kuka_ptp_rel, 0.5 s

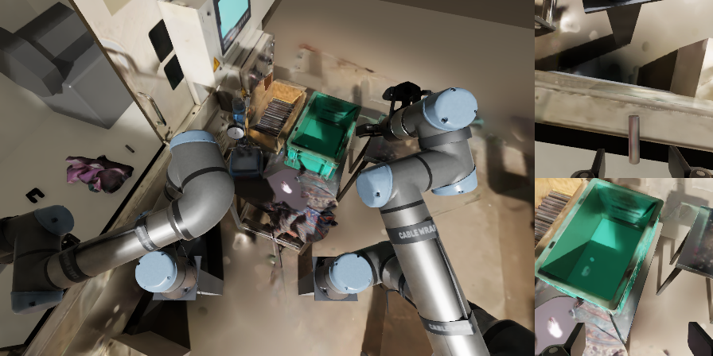R joints -72 -53 -111 -77 81 16, 374 -370 432, 49 -1 -87, -3 -100 0, 87. L joints 23 -53 -132 -84 90 212, 30 575 209, 0 0 -100, -99 16 0, 58. Camera -83 -41 1017, 46 0 -89, 1 -100 0

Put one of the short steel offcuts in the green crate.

R: GRIP(87.5)
L: PTP_REL {A1 0.11, A2 -0.66, A3 -2.81, A4 3.48, A5 -0.01, A6 0.13}
L: GRIP(17.9)
